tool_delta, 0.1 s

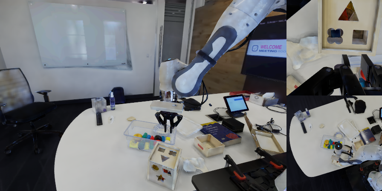R 136 405 602, 7 100 -4, -92 8 39, 24. Camera 664, 1 35 94, 100 -2 0

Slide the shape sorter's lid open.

R503515506503499503499
